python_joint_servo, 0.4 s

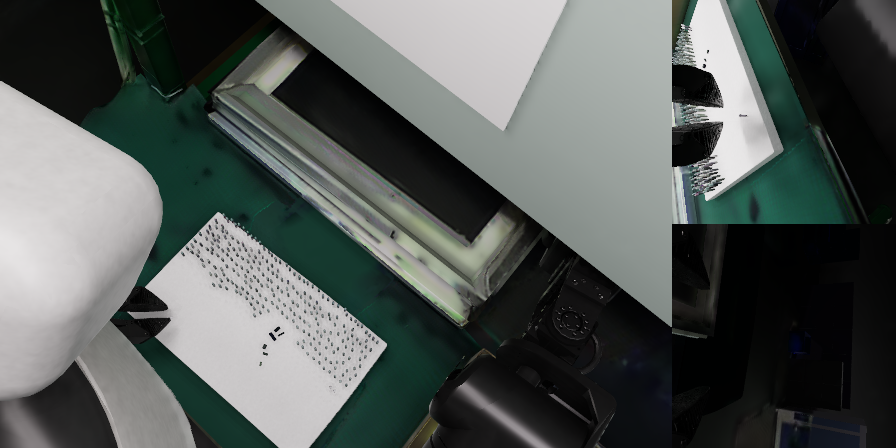R joints -2 -10 -1 -120 -8 41 8, 596 -226 277, 96 15 -25, 17 -99 3, 92. L joints -44 61 -135 -130 -132 13 -64, 129 122 50, 55 -33 -77, 51 86 0, 13. Camera 135 -197 975, 26 23 -94, 67 -74 0
right.servo_j([-0.037, -0.166, -0.012, -2.101, -0.133, 0.712, 0.134])
right.gripper.move(0.092)
left.servo_j([-0.760, 1.072, -2.359, -2.270, -2.308, 0.224, -1.110])
left.gripper.move(0.013)

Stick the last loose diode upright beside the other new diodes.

left.servo_j([-0.867, 1.104, -2.342, -2.422, -2.105, 0.056, -1.137])
left.gripper.move(0.014)
